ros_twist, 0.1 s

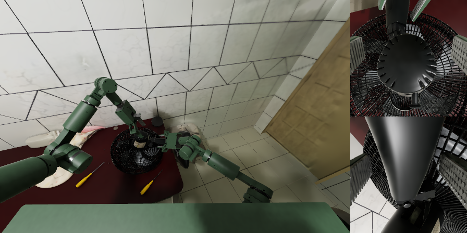R 615 110 140, 45 62 -64, -86 10 -51, 72. L 592 196 279, 0 -36 -93, -100 -6 2, 85. Base. Camera 110 0 846, 74 0 -68, -1 -100 0

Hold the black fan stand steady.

right_twist: {linear: {x: 0.004, y: 0.002, z: -0.006}, angular: {x: 0.00, y: 0.00, z: 0.00}}
right_gripper: {position: 0.074}
left_twist: {linear: {x: 0.000, y: 0.000, z: 0.000}, angular: {x: 0.00, y: 0.00, z: 0.00}}
left_gripper: {position: 0.085}
cmd_vel: {linear: {x: 0.000, y: 0.000}, angular: {z: 0.00}}
